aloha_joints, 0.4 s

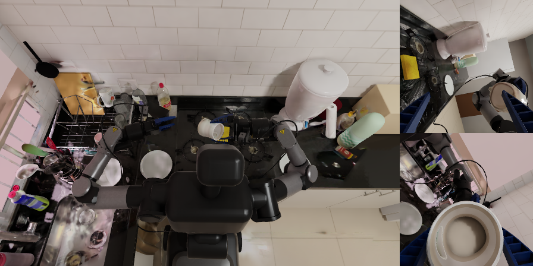R joints -36 -59 -8 -126 50 -61 -2, 278 -28 421, -2 99 -11, 52 10 85, 83. L joints 0 84 7 -113 -14 -48 -80, 375 167 334, 36 -93 -6, -22 -15 97, 101. Camera -197 49 1271, 48 -2 -88, 0 -100 2
[-0.003, 1.465, 0.123, -1.968, -0.247, -0.829, -1.390, 0.99, -0.621, -1.026, -0.136, -2.203, 0.869, -1.064, -0.027, 0.81]

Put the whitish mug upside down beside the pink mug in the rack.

[-0.126, 1.424, -0.077, -2.247, 0.056, -0.666, -1.602, 1.00, -0.621, -1.026, -0.136, -2.203, 0.869, -1.064, -0.027, 0.56]
